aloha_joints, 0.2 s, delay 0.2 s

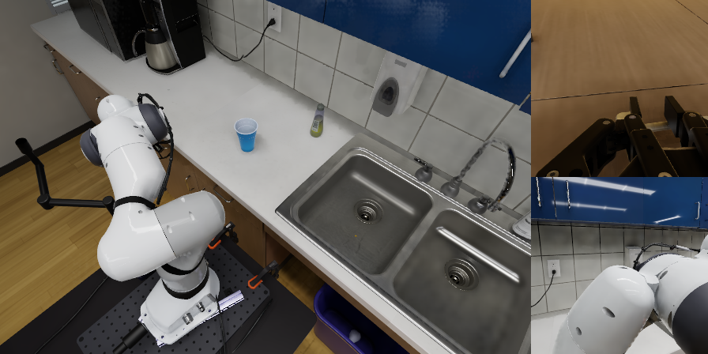R joints 74 76 -9 -70 -28 160 96, 316 703 60, 38 18 -91, -6 98 16, 29. Camera -82 -357 1137, 45 42 -79, 68 -73 0
[1.300, 1.318, -0.164, -1.220, -0.495, 2.790, 1.674, 0.33]

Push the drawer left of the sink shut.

[1.287, 1.315, -0.157, -1.220, -0.512, 2.789, 1.671, 0.33]
